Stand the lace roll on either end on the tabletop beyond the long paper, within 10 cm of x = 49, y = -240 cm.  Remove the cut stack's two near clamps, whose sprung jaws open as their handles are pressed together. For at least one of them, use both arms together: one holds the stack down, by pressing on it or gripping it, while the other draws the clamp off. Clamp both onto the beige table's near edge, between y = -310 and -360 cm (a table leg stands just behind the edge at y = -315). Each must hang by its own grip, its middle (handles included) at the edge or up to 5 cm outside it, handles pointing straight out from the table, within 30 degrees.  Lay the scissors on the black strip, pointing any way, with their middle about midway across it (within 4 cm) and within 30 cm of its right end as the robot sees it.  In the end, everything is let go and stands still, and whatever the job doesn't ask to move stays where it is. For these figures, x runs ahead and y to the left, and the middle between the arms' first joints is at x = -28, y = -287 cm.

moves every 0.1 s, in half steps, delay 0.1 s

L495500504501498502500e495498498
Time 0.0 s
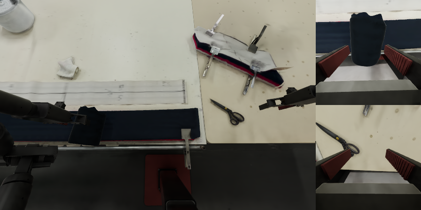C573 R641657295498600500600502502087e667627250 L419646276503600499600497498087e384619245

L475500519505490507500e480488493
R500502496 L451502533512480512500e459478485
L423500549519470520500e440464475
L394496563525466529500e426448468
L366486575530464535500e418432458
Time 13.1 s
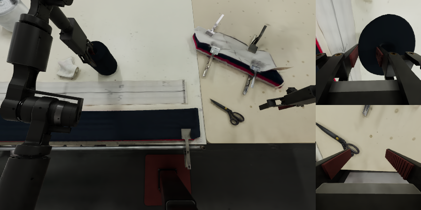C573 R641658295498600500600502502087e668627250 L420655361500600508500492600039e421583276

L502506499
L500506500
L500506500
L499506498
L500504500
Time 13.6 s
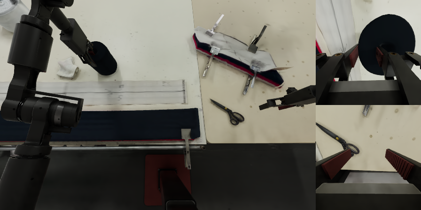C573 R641658295498600500600502502087e668627250 L420656361500600508500492600039e421584276

L500504500
L500506500
L500508500
L500508500
L499508498
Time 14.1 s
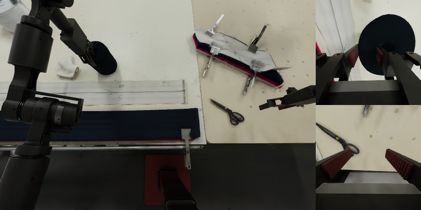C573 R641658295498600500600502502087e668627250 L420656361500600509500491600039e421584276

L500500500
hold
hold
hold
hold
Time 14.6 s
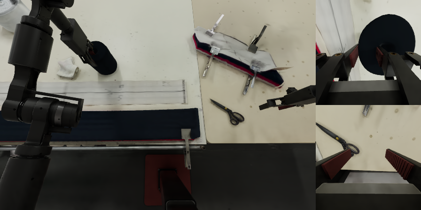C573 R641658295498600500600502502087e668627250 L420656361500600509500491600039e421584276

L500502500500500500530
L499502498500500500530
L500502500500500500527
L500502500500500500510
L502498499
hold
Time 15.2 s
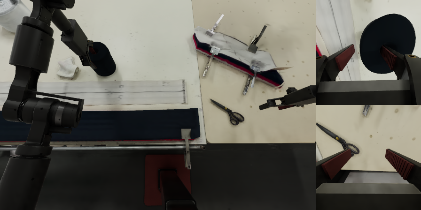C573 R641658295498600500600502502087e668627250 L420657361500600509500491600067e421584276

hold
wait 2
L499464498
L500428494
L508410499503502501500
L514414503505506502500
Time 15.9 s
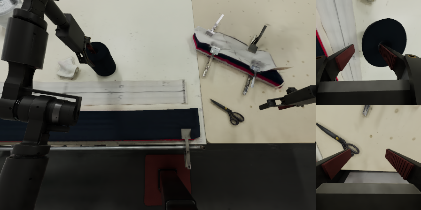C573 R641658295498600500600502502087e668627250 L421648360500600508500492600067e422581276

L542420517510516504500
L564424530516524506500
L579430534518528508500
L582438535520528507500
L552466522512516504500
